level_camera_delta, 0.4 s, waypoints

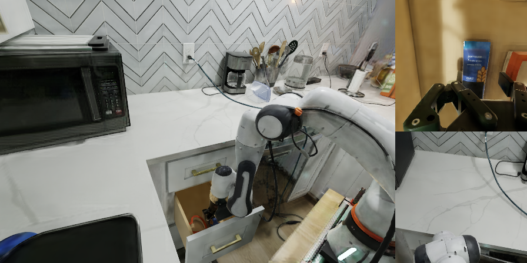R 143 913 598, -1 100 0, -91 -1 -42, 62. Camera 477, 3 54 84, 100 -6 0

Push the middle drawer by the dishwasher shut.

R518311459501500498501
